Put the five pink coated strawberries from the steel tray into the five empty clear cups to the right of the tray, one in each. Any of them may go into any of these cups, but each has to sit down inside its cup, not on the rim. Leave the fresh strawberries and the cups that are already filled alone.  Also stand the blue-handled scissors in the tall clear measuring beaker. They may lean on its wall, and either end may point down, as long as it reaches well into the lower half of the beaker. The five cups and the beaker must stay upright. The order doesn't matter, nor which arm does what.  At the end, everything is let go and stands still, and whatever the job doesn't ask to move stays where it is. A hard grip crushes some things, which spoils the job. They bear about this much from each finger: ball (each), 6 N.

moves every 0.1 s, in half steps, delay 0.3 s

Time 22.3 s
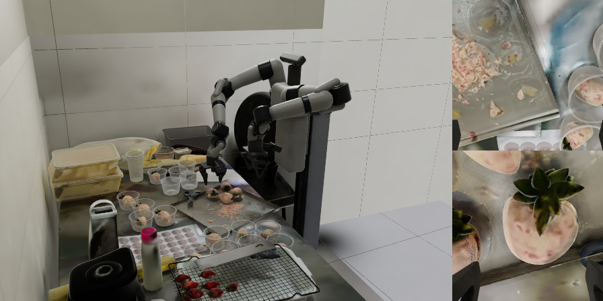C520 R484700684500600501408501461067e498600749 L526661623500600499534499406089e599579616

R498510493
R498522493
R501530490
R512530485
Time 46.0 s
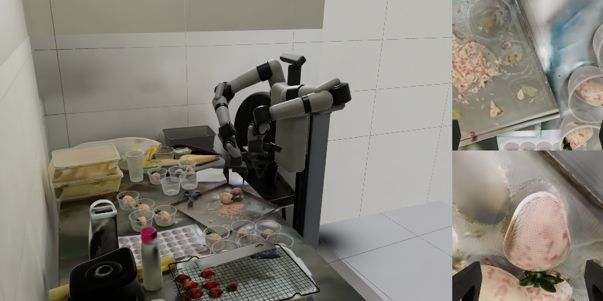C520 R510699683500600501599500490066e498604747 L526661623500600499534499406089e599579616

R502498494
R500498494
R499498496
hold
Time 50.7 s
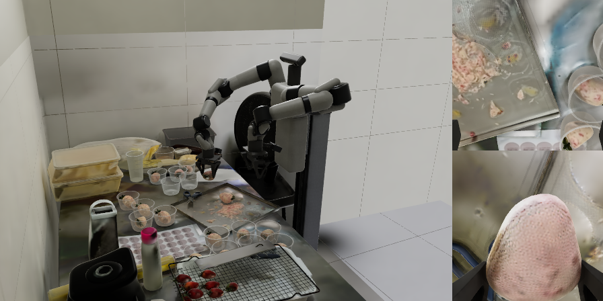C520 R470694697499600501584501446056e497601756 L526661623500600499534499406089e599579616

R477502528499514497500e501502509
R494502506
hold
hold
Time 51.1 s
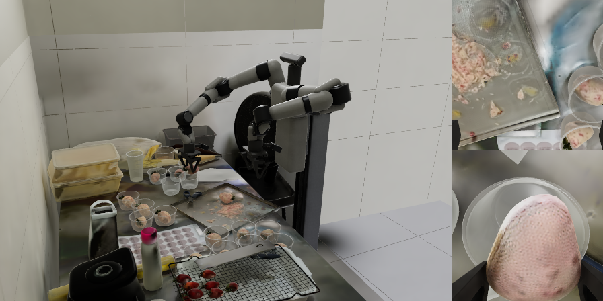C520 R455693711499600501567501426056e497601761 L526661623500600499534499406089e599579616

R496500501
R496500501
hold
hold
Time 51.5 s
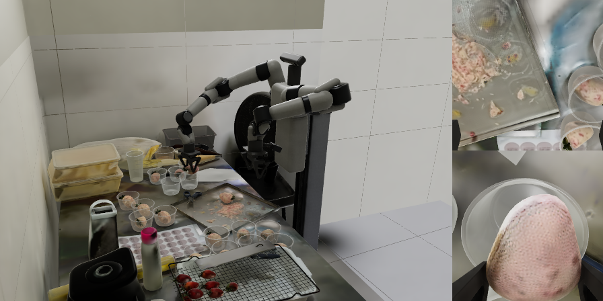C520 R455693710500600500567500426056e497601761 L526661623500600499534499406089e599579616

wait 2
R497512503
R496524505
R498532506
R499524502
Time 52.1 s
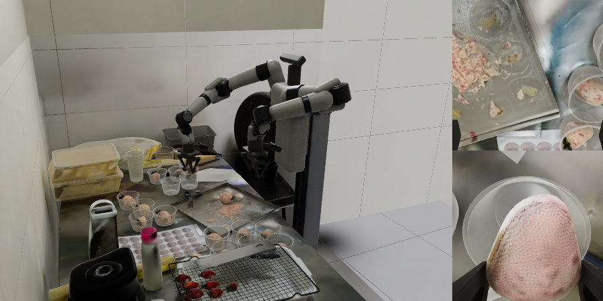C520 R454694710500600500567501426056e497602761 L526661623500600499534499406089e599579616

R497522497
R498524495
R499524496
R501526498
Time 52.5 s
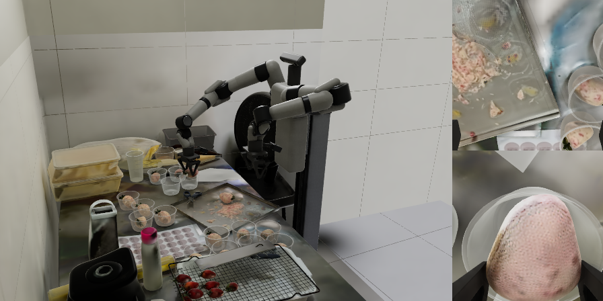C520 R454699711500600501567501426056e497605760 L526661623500600499534499406089e599579616

R499524497
R501520498
R501516498
R497506497497500501506
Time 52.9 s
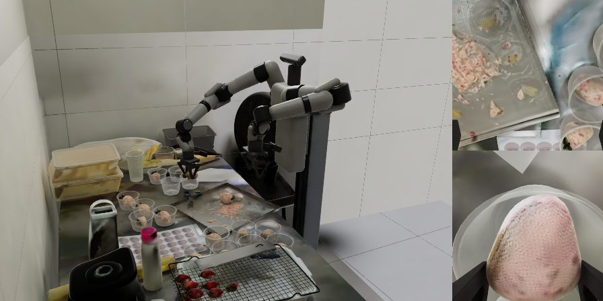C520 R454704711500600501567501426056e497608758 L526661623500600499534499406089e599579616

R497500497497500501506
hold
hold
hold
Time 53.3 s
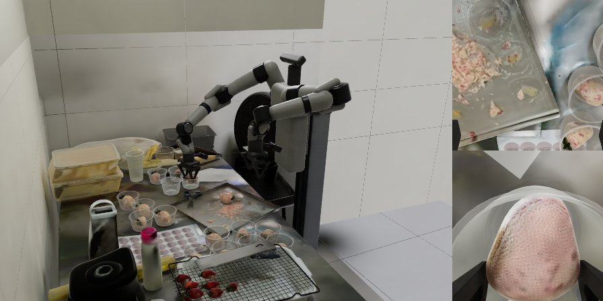C520 R454706711500600500567500426060e497609758 L526661623500600499534499406089e599579616

hold
R497488501
R496478505
R498464506
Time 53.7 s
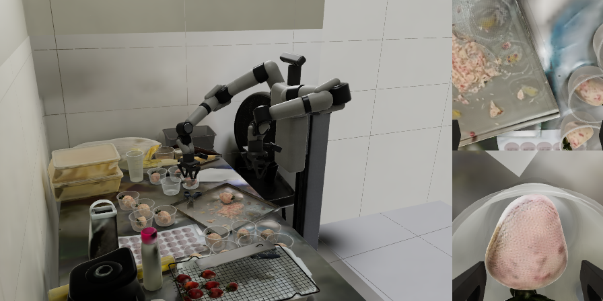C520 R454706711500600500567500426060e497609758 L526661623500600499534499406089e599579616

R497450508
R513436492504500501494
R530428475504500501494
R523456483
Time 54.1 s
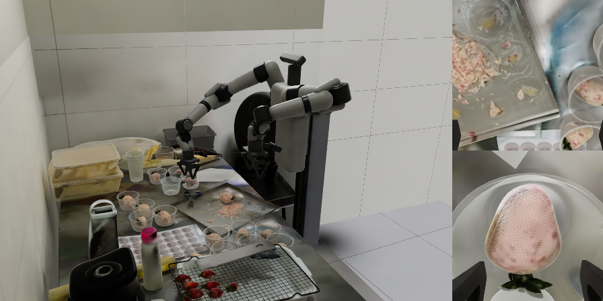C520 R453700710501600498566498425060e497605759 L526661623500600499534499406089e599579616

R504484499
R497502516
R499506515
R500506511
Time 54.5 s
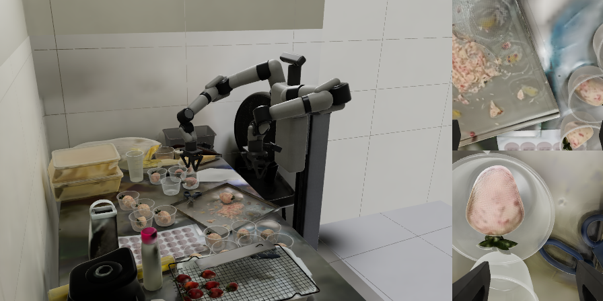C520 R458689705500600498567498426055e497599761 L526661623500600499534499406089e599579616

R500504511
R499504508
R500502506
hold
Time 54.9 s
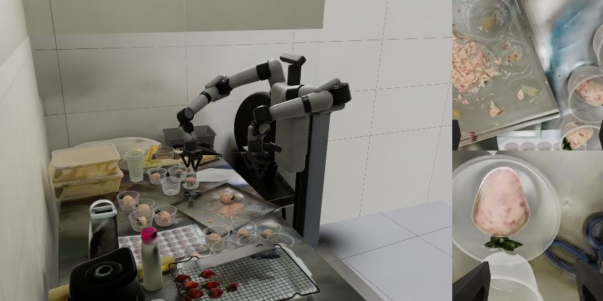C520 R457690706500600499567499426055e497599761 L526661623500600499534499406089e599579616

hold
hold
R502500494e500500500
R501502485497502503500e500502500
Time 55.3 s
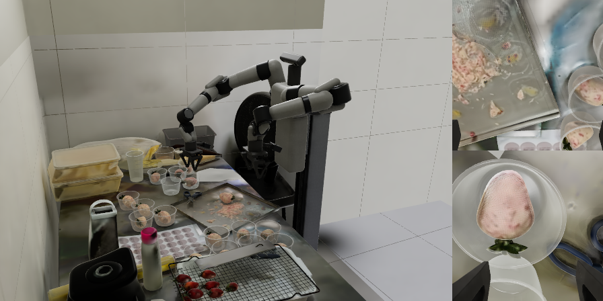C520 R457690707500600499567500426055e497599761 L526661623500600499534499406089e599579616

R501504468492504506500e501504498
R501506454487504506500e499506496
R505506443485506505500e498508493
R509506431483508507500e499510491
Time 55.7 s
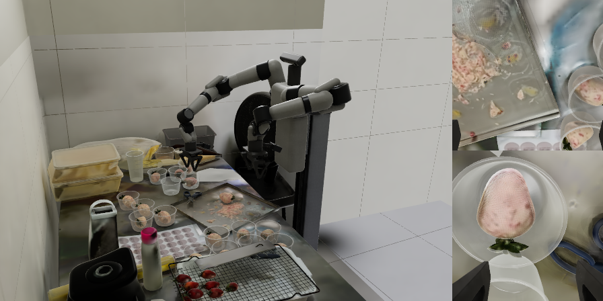C520 R456690705497600498565500424055e497599761 L526661623500600499534499406089e599579616

R512504417480508508500e500512489
R515502408478512507500e498514487
R516500406478516507500e499514485
R520498407478518507500e499516485
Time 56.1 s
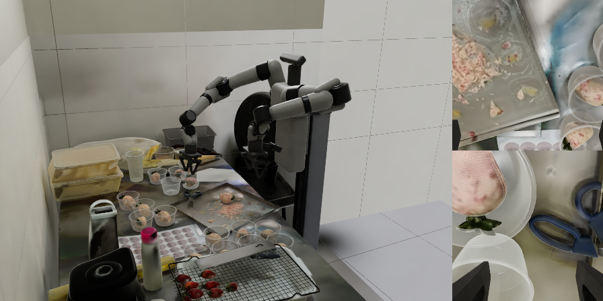C520 R456692694491599487559495420055e497601761 L526661623500600499534499406089e599579616

R522496406477522505500e499516485
R526494409478524503500e499518485
R525492416480528502500e500518483
R529490423482530498500e502518484
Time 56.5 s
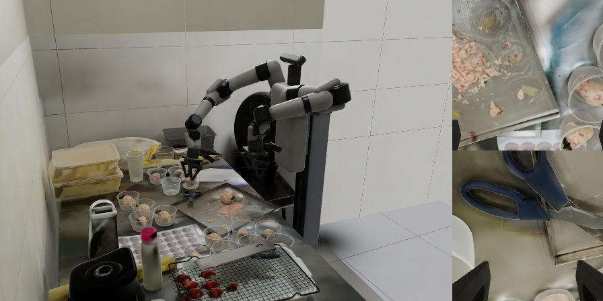C520 R457692676482595474546485413055e497603759 L526661623500600499534499406089e599579616

R532492433482532496500e502518484
R535494442486536493500e501518485
R540498453489538490500e502520484
R544498460491538488500e502520484
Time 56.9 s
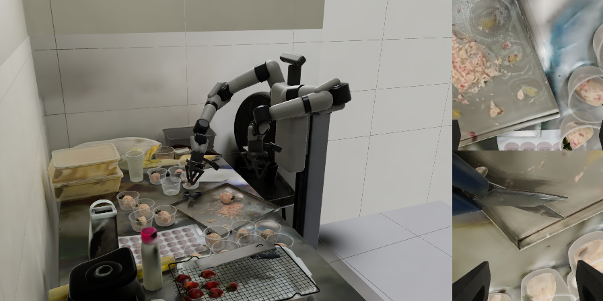C520 R461690662473591467521472406055e497607756 L526661623500600499534499406089e599579616

R546502472495538485500e503518484
R551506482498538482500e503518484
R555510490500536481500e503518484
R561510496503536480500e503516484
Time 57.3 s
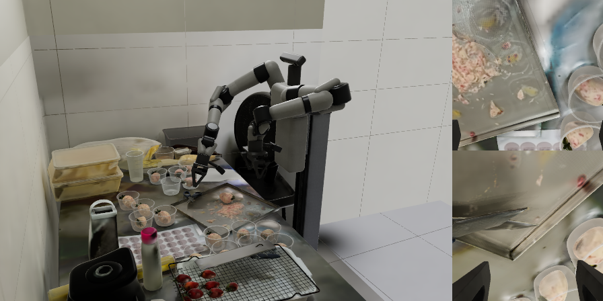C520 R466691657471591471493468406055e498611754 L526661623500600499534499406089e599579616

R564512504505534480500e503516484
R566510506507532479500e503516486
R568512511507528479500e505514487
R567510513507526479500e504512489
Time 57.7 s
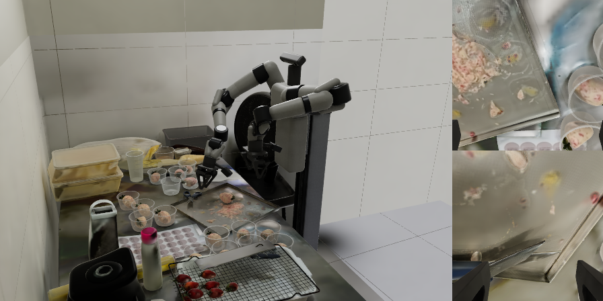C520 R476694658477595481463473411055e498614751 L526661623500600499534499406089e599579616

R566508517509524480500e504512489
R560504515510522482500e504512489
R557502514510518484500e504510489
R552502510507514486500e503508491
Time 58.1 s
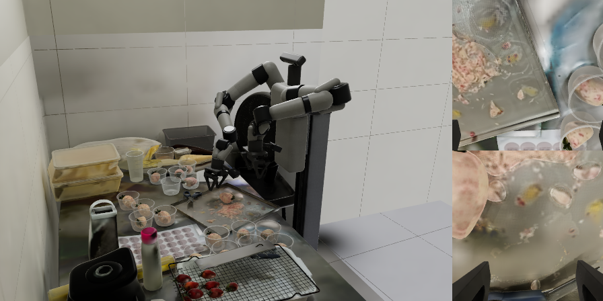C520 R488697663488599492441486421055e499617749 L526661623500600499534499406089e599579616

R542500508506510489500e503506492
R532498505505506493500e502504494
R524496498502502494500e502502494
R515496495e501500496
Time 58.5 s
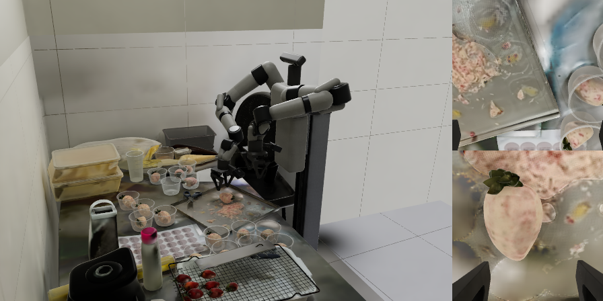C520 R496698667497600499431497428055e499618748 L526661623500600499534499406089e599579616

R509496493
R507496492
R507496492
R507496492
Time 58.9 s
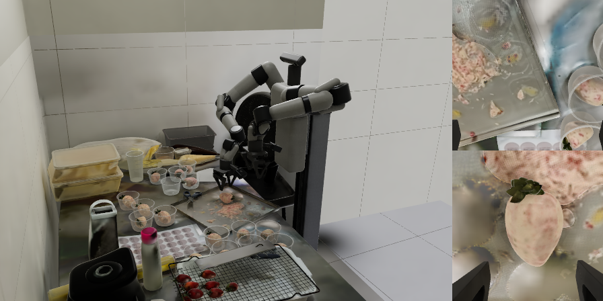C520 R499698668499600501430500429055e499619747 L526661623500600499534499406089e599579616

R505496493
R503498497
hold
hold
hold
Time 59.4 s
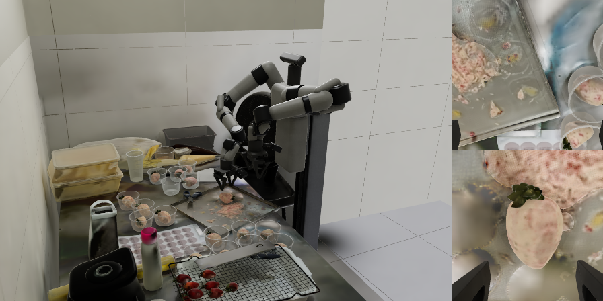C520 R499698668499600501430500429055e500619747 L526661623500600499534499406089e599579616

hold
R505508493500498500500
R510516489500494500500
R510526491
R498532499
R491522501
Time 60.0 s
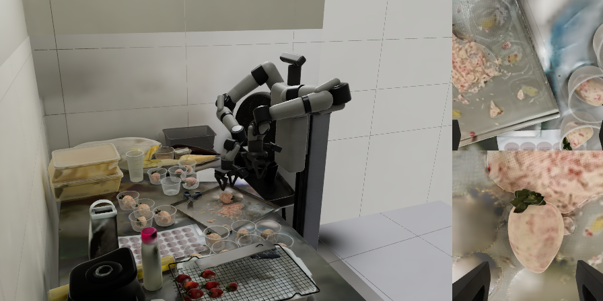C520 R502699666501600500432501427055e500620746 L526661623500600499534499406089e599579616

R492522499
R493526495
R494530500
R494530500
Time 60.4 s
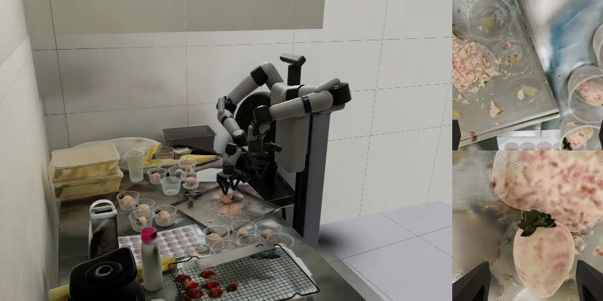C520 R502703666501600501432501427055e501622745 L526661623500600499534499406089e599579616

R492528499
R494524500499500504493
R494518500499500504493
R494510500499500502489
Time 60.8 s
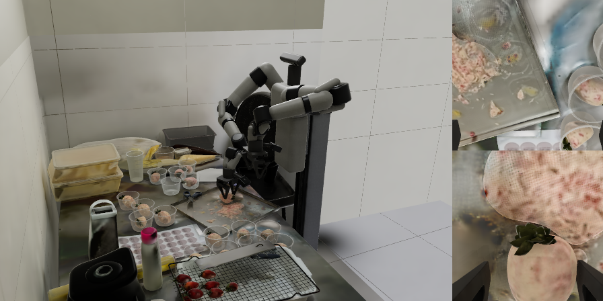C520 R502709666501600500432501427054e502625745 L526661623500600499534499406089e599579616

R492506499499500502493
R492502499
R492502499
R492502499
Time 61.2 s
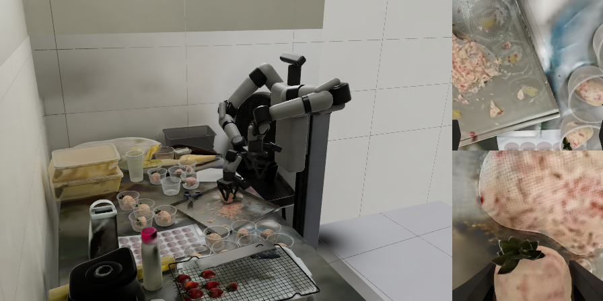C520 R503711666501600500432501427044e502627745 L526661623500600499534499406089e599579616

R492502499
R492488499
R493472502
R497450503
R499432502
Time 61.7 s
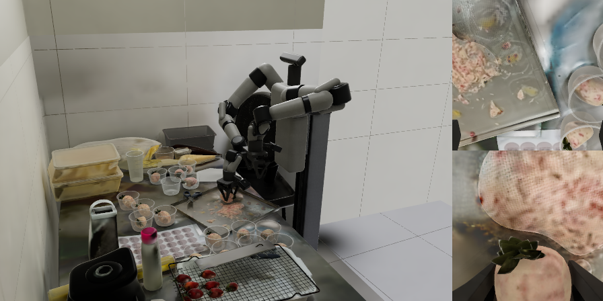C520 R502711666501600500432501427044e502626745 L526661623500600499534499406089e599579616

R473428516
R446424526
R453454524
R484484516
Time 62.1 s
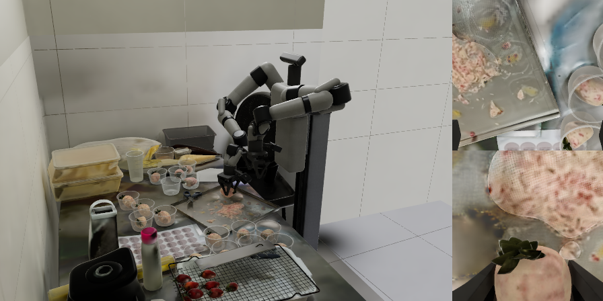C520 R502700665500600499433499426044e500621746 L526661623500600499534499406089e599579616

R509498505
R509498503
R509498503
R509498503
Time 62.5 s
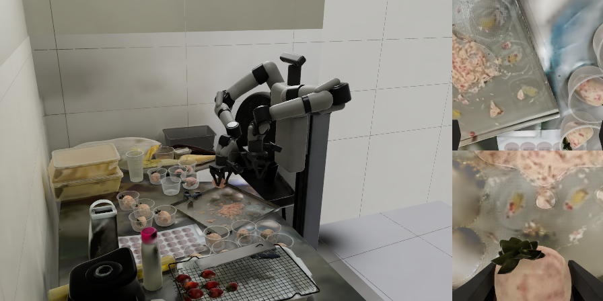C520 R494693668498600499431498428044e498615750 L526661623500600499534499406089e599579616

R508498503
R504500501
hold
hold
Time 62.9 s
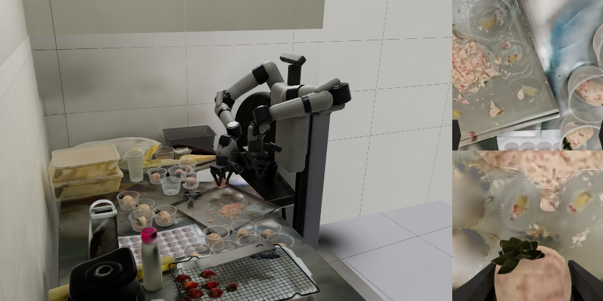C520 R495693668499600499431499427044e498615750 L526661623500600499534499406089e599579616

hold
R482500502502504501500e500498500
R435500503501514503500e498498499
R374498509500526506500e497498501
R325490521497540508500e495496502
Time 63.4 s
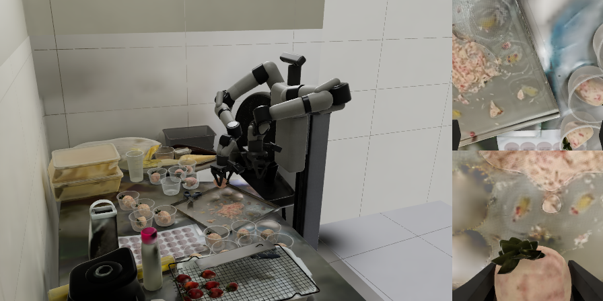C520 R495693668500600500432500427044e498615750 L526661623500600499534499406089e599579616

R312490546499546504500e495496502
R312494576501548503500e494496504
R329500599503548499500e494496506
R364506603501544496500e495498507
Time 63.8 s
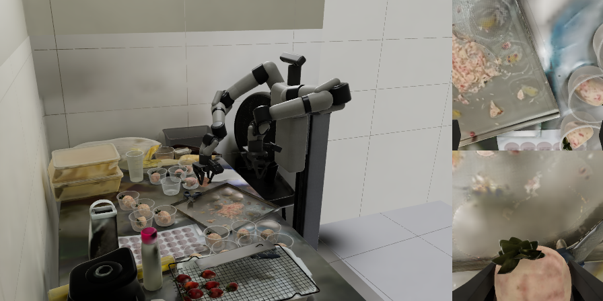C520 R460691674496600500414497448044e497614750 L526661623500600499534499406089e599579616

R403506589499534496500e495498507
R446506557499520496500e498500506
R478504526501508498500e499500502
R493502508
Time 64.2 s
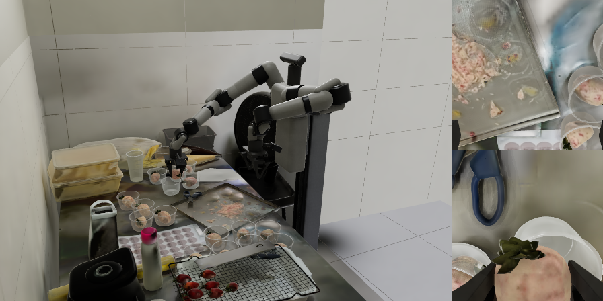C520 R437691690499600500404499472044e497613750 L526661623500600499534499406089e599579616

hold
R497498503
R497498503
hold
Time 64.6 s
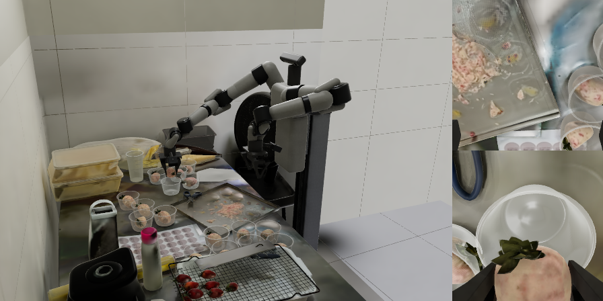C520 R434692694500600500403500475044e497614750 L526661623500600499534499406089e599579616

hold
R498512499
R499524497
R499532497
R499524491
R499520491
R498524493
R499528496
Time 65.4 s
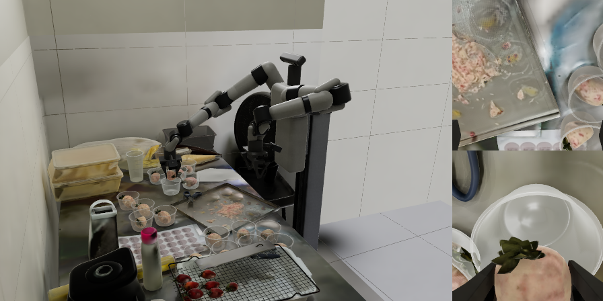C520 R434697695501600502403501476044e497616749 L526661623500600499534499406089e599579616

R499530497
R498528495
R498518495
R500516494
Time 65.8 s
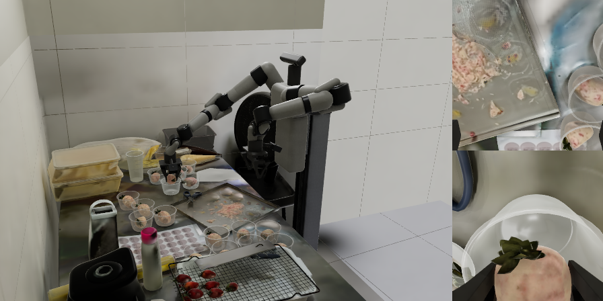C520 R434702695500600502403501476044e497618747 L526661623500600499534499406089e599579616

R498518495
R498516495
R499514496
R498506495497500501506
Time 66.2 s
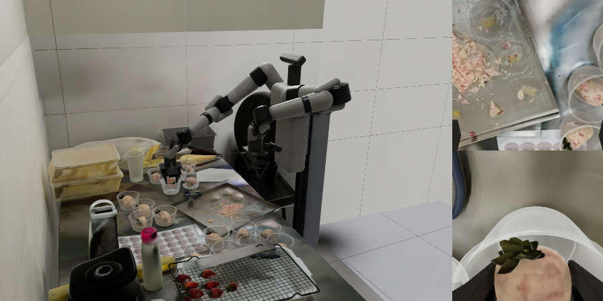C520 R434706694500600501403500476044e498620745 L526661623500600499534499406089e599579616

R498500495497500501506
R498498495
R499500496
R499500496
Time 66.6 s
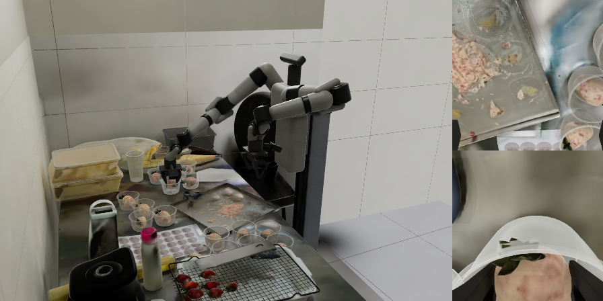C520 R434708694501600501403501476048e498621744 L526661623500600499534499406089e599579616

hold
R497488501
R496474505
R499456504
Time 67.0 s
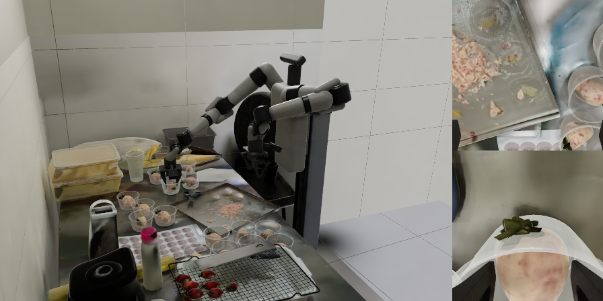C520 R434708694500600501403500476048e498621745 L526661623500600499534499406089e599579616

R497442508
R521432501502500501470
R544424494502500501470
R533454497501500498483
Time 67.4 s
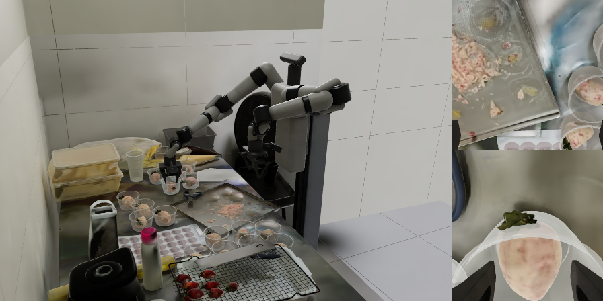C520 R433701693500600499403500476048e497618748 L526661623500600499534499406089e599579616

R506484508
R499502515
R502506513
R503504510
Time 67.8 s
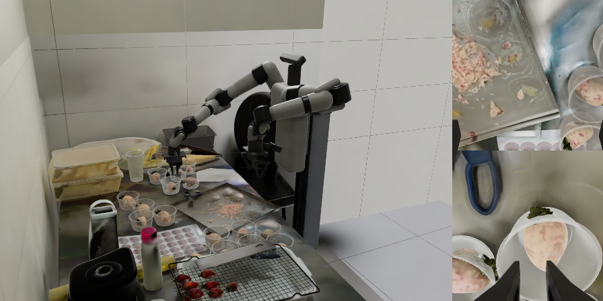C520 R438689690498600499403498475017e496613753 L526661623500600499534499406089e599579616

R503506510
R502504507
R502502505
hold
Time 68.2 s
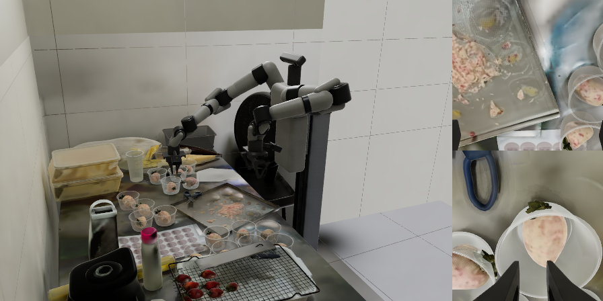C520 R438690692499600499403499476017e496613753 L526661623500600499534499406089e599579616

hold
hold
hold
R497500497501496503500e501498498
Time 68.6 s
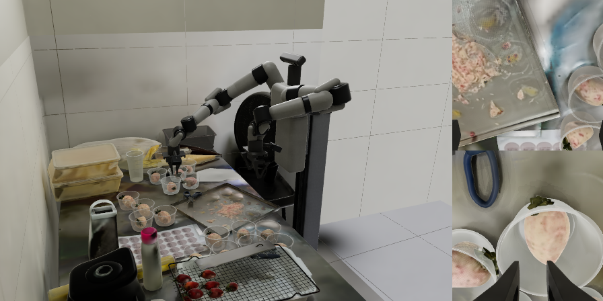C520 R438690692499600499403499476017e496613753 L526661623500600499534499406089e599579616

R483496494504490512500e499496496
R465488485506478525500e501492492
R447478475507468541500e501490490
R439462455508456549500e501484485
R438450436510444556500e502482482
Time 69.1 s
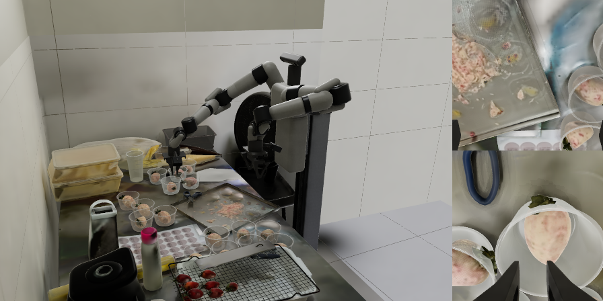C520 R436691693493600502405494469017e497612753 L526661623500600499534499406089e599579616

R445440415512432562500e502478477
R460436403514424562500e504476478
R480436389514416562500e504476478
R506442379517408559500e505474479
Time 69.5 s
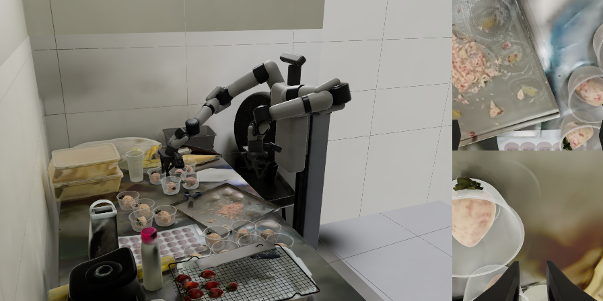C520 R424682681451587499438465430017e497609750 L526661623500600499534499406089e599579616

R539458378524402553500e506472477
R568478386528398546500e506472477
R590500407533396539500e508470477
R602526438542398532500e508470477
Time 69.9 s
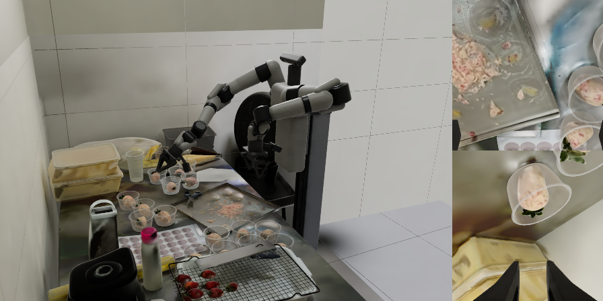C520 R428675659431566469511468406017e498604747 L526661623500600499534499406089e599579616

R602546475548402525500e509472480
R593556507553410519500e509472480
R578564542559420514500e509472480
R559560567562430511500e510474482
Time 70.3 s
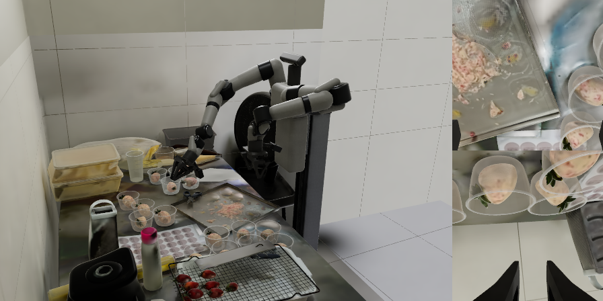C520 R446682649447566447570499429017e499600743 L526661623500600499534499406089e599579616

R538550585562440509500e510476482
R515536595558452510500e510476484
R501522594554462509500e509478486
R493510585548470508500e508482488
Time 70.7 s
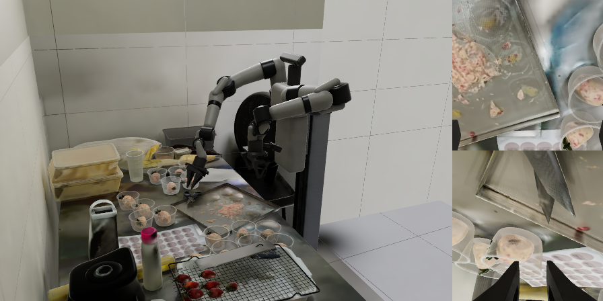C520 R460696664467585460594527479017e501595741 L526661623500600499534499406089e599579616

R489498566538478507500e508486490
R492496548528484504500e505490491
R496494524516490502500e505494493
R499494504506494502500e502496494
